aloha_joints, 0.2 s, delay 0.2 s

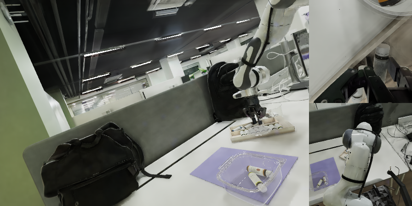R joints -41 48 17 -97 -12 142 -101, 604 -271 29, 2 8 -100, -98 18 -1, 32. Camera 63 607 411, 88 -46 -6, -45 -81 -37
[-0.710, 0.837, 0.293, -1.701, -0.201, 2.476, -1.755, 0.36]

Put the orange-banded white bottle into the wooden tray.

[-0.777, 0.691, 0.322, -1.721, -0.194, 2.335, -1.903, 0.36]
